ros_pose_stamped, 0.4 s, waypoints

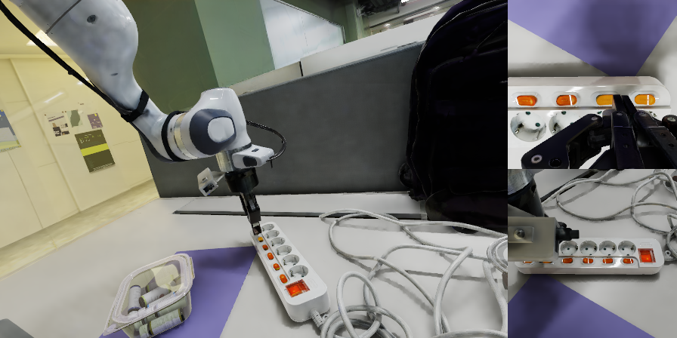R 644 -4 61, 1 0 -100, 74 67 0, 0. Camera 158 -360 361, 81 53 -24, 48 -84 -24
pose: {position: {x: 0.6437, y: -0.0041, z: 0.0606}, orientation: {x: 0.403, y: 0.915, z: 0.000, w: 0.006}}
gripper: {position: 0.0002}

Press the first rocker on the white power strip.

pose: {position: {x: 0.5976, y: -0.0454, z: 0.0716}, orientation: {x: 0.399, y: 0.917, z: -0.001, w: 0.002}}
gripper: {position: 0.0000}
